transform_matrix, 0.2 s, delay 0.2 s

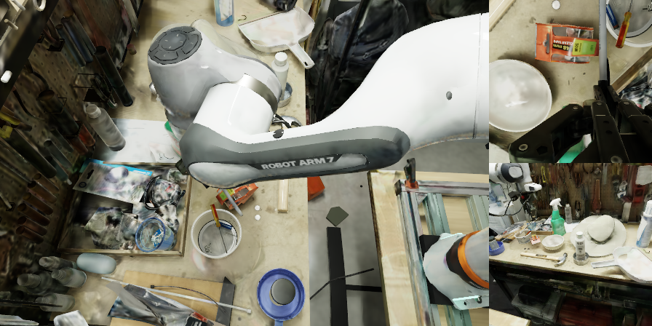R 611 -130 172, -3 1 -100, 70 71 -1, 9. Camera 508 162 790, 4 -45 -89, -100 -8 -1
matrix: -0.712 0.702 -0.026 0.611 0.702 0.712 0.006 -0.130 0.022 -0.014 -1.000 0.172; gripper: 0.009

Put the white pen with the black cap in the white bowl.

matrix: -0.595 0.803 -0.042 0.578 0.799 0.596 0.076 -0.177 0.086 0.012 -0.996 0.180; gripper: 0.000
